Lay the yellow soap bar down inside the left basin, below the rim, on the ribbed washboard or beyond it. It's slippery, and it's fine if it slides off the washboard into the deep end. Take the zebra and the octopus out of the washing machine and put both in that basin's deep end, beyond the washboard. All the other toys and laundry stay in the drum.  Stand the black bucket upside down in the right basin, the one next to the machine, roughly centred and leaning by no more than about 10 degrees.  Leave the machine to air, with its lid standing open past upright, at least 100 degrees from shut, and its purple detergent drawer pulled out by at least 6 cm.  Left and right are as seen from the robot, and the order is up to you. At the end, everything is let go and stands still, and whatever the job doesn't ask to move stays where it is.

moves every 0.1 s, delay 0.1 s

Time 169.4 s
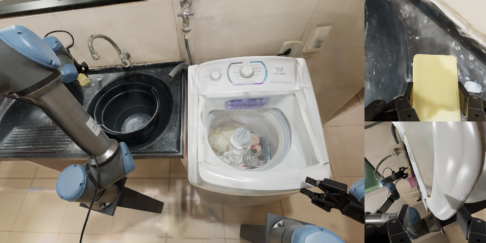C561 R580687280417519553499593463061 L326692435479595524576500565054

R500497501499500500500
R500497501
R500497501
R500497501499500500500
R500497501
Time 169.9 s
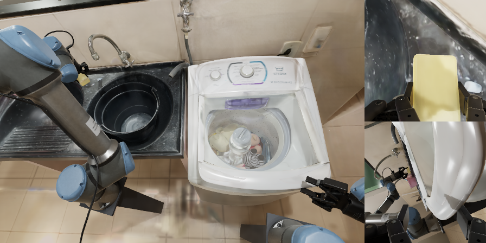C561 R580686280417520553499593463061 L326692435479595524576500565054

R500497501
R500497501
R500497501499501501500
R500497501
hold
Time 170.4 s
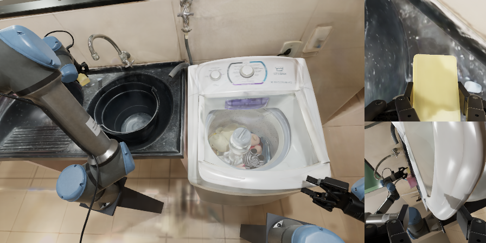C561 R580685280417521552499592461061 L326692435479595524576500565054

hold
hold
hold
R500486503496500500500 L485504497499503500490
R500472506492500500500 L470508493498506499490
R500455511488500501500 L448516486497510499490
